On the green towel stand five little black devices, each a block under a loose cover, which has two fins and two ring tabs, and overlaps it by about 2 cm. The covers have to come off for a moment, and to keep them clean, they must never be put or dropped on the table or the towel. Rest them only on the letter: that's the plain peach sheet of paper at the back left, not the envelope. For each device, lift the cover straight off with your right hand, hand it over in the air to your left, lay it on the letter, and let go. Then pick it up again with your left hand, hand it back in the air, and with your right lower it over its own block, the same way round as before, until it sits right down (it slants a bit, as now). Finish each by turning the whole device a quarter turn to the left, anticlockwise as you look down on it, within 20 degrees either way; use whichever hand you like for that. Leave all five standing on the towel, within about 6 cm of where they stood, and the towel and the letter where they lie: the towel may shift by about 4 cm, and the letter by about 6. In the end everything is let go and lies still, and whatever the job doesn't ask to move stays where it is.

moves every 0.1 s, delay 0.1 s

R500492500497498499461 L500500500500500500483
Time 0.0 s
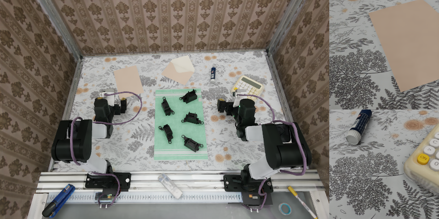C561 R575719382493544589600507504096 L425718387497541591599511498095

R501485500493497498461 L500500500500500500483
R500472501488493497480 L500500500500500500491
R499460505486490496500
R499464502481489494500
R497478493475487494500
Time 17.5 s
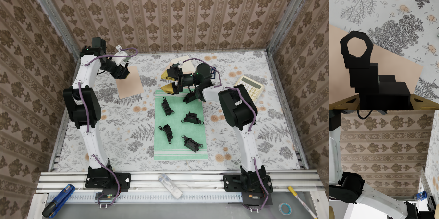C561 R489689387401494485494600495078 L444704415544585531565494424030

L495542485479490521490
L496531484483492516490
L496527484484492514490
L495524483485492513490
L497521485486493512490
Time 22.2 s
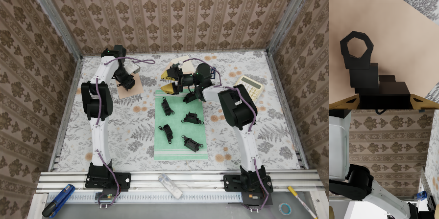C561 R489689387401494485495600495078 L442726411510599509575498434030

hold
hold
hold
L499499502
L499496502
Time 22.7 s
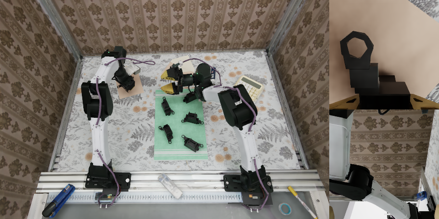C561 R489689387401494485495600495078 L442728410510599508576497434030

L499496502
L499496502
L499496502
L499497502
L499497502501500500530
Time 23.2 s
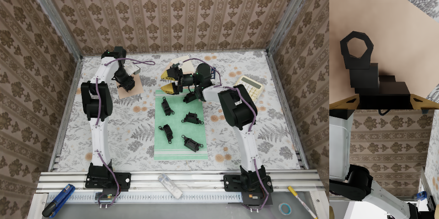C561 R489689387401494485495600495078 L442728410511599509576498435030

L499497502501500500530
L500497502501500500526
L499497500
L499497499
L499497499
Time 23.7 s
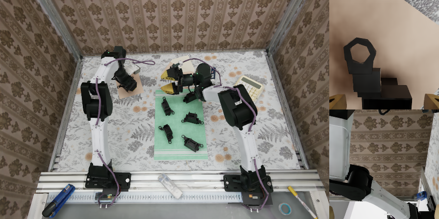C561 R489689387401494485495600495078 L442727411511599510576498435060

L500497499
L500497499
L500497500
L500497500
L500497500
L500497500
L500497500
L500497500
L500498500
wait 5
L500499500500500500460
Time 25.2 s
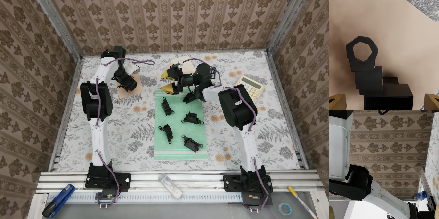C561 R489689387401494485495600495078 L442727411511599510576498435060

L500499500500500500460
L500499500500500500460
L500500500500500500470
L500500500500500500470
L500500500500500500470
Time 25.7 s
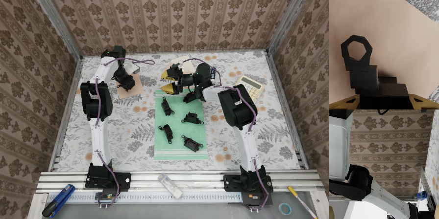C561 R489689387401494485495600495078 L442727411511599510576498435031

L500494500501500499490
L501488500501501498490
L501473501505503492490
L501461501508505487490
L502452499511507482490
L505449497513509479490
L512454493512511478490
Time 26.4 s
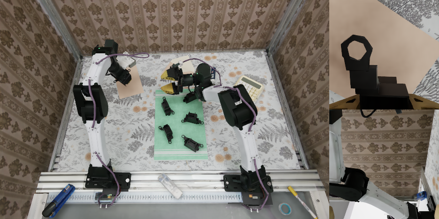C561 R489689387401494485495600495078 L441712413523595520574496433031

L518460490511513477490
L524467488511513476490
L526471487512513475490
L529474487514513475490
L530474490517513475490
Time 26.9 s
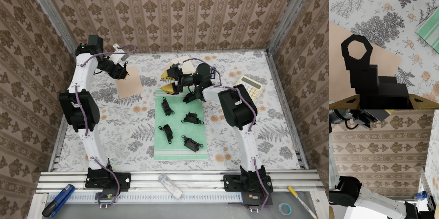C561 R489689387401494485495600495078 L445693407550582529565487425031

L532479490518512475490
L532482491519512474490
L533488491520512474490
L533491491520511474490
L532493491520511474490
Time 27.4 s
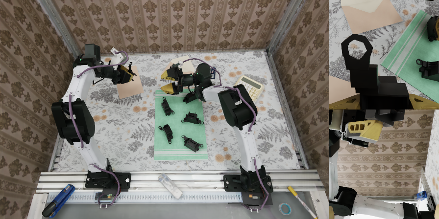C561 R489689387401494485495600495078 L456686398574559534552483416031

L531491491521511473490
L530489491522511473490
L531488489522511473490
L532485487523512474490
L532483484524512474490
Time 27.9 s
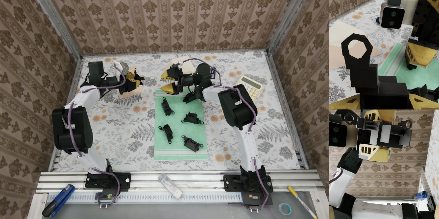C561 R489689387401494485495600495078 L464688392589528536541484410031

L530482481524512474490
L531486477524512473490
L532495476519511476490
L534504475513510479490
L536507476511508483490
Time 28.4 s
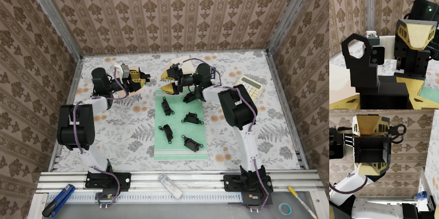C561 R489689387401494485495600495078 L472682390595502532532494405031

L535506480510506487490
L527504487508503491490
L516504497506498494490
L510508503502496496490
L509515507499495497490
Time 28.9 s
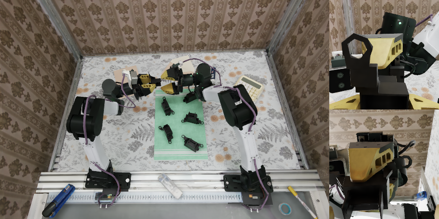C561 R489689387401494485495600495078 L483681384597489521521501402031

L511518507498496498490
L509518508498496498490
L509517509498496498490
L509517510499495498490
L508515509499495498490
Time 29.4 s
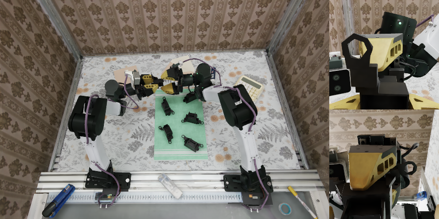C561 R489689387401494485495600495078 L486682384597488521521500402031

L506514509500496499490
L503513509500496499490
L502514509500496499490
L502515508499496499490
L502516508499496499490
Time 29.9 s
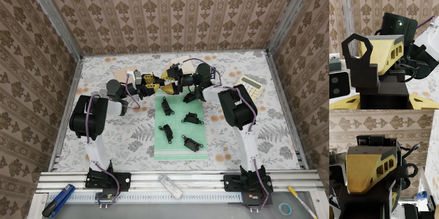C561 R489689387401494485495600495078 L487682385597487521521500402031

L502512506500497499490
L502505503502498499490
L501499500503498499490
L500498499
hold
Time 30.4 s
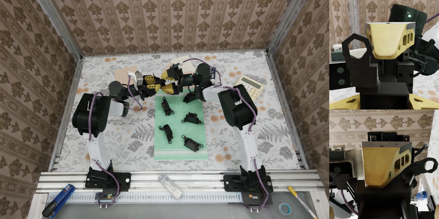C561 R489689387401494485495600495078 L488686387596487525525499403031

L500501498
L500502498
L500503498
L500503498
L500503499
L500503499
L500503499
L500502499
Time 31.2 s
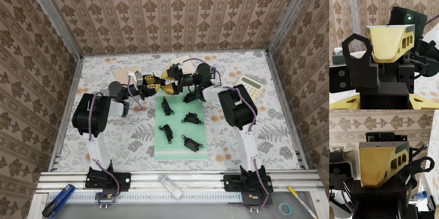C561 R489689387401494485495600495078 L488685387596486525525500403031

hold
hold
hold
R500500500500500500460
R500500500500500500460
R500500500500500500460
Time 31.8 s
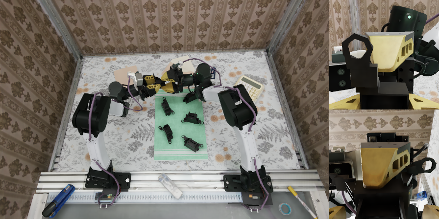C561 R489689387401494485495600495059 L488685386596486525525500403031

R500500500500500500461
R500500500500500499469
R500500500500500499469
R500500500500500500469
L500499500500501500540
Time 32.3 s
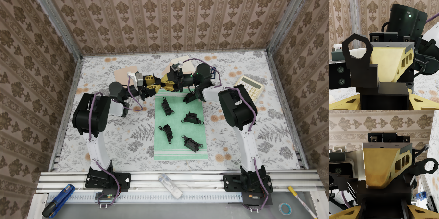C561 R489689387401494485495600495032 L488686386596487525525499403031

L500499499500501500540
L500499499500501500540
L500498499500501500511
R501498500 L500499499500501500505
R501498500
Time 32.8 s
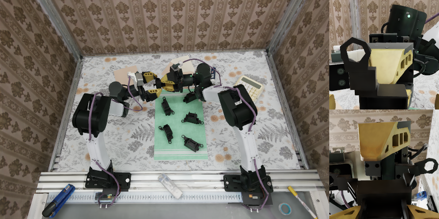C561 R489689387401494485495600494032 L488686386596487525525499403077

R501498500
R501498500
R501498500 L493498500
R501498500 L487497499501499500500
R503498501502500498490 L478497497499499500500
R505499502503500496490 L470496494
R508500502506500488490 L472496492497499500500
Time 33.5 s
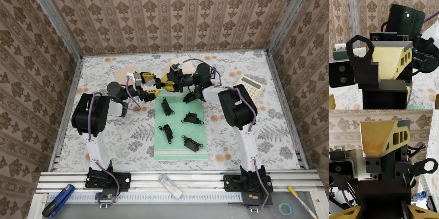C561 R488690387401495485496600495032 L485687386596487525525498403077

R511497500509499482490 L479492491498500500500
R518490500512498478490 L490489491
R524488501515497476490 L495489492
R531496499514497472490 L496492494
R537505495513497467490 L496493495
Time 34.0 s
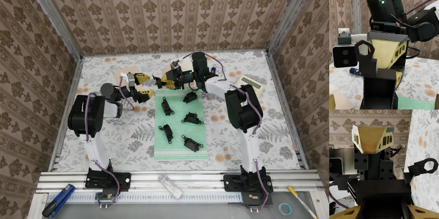C561 R490691390402512486512599504031 L479687385596489525525494403077

R542508491513496464490 L496493496
R546512488512495461490 L496493496
R548520485511495460490 L497493498
R548530484507495459490 L498495499
R545537482503495461490
